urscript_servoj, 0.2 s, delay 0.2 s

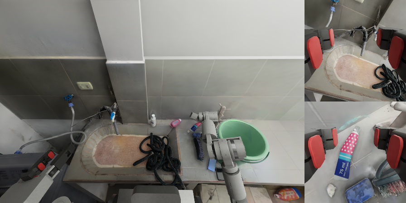R joints -129 -108 -112 72 11 40 27, 725 -436 68, 51 -33 -79, -55 -84 0, 95. L joints 15 -70 -82 -107 -158 77 -20, 255 507 432, 93 2 -36, 13 -95 29, 106. Camera -46 2 1109, 70 3 -71, 2 -100 -2
servoj([-2.2534, -1.8835, -1.9546, 1.2644, 0.1935, 0.7034, 0.4764]) # right
rq_move(26) # right
servoj([0.2671, -1.2274, -1.4369, -1.8722, -2.7559, 1.3460, -0.3575]) # left
rq_move(0) # left

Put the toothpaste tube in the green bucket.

servoj([-2.3010, -1.8592, -1.9072, 1.2361, 0.1174, 0.6693, 0.5370]) # right
rq_move(72) # right
servoj([0.2685, -1.2292, -1.4397, -1.8774, -2.7583, 1.3420, -0.3594]) # left
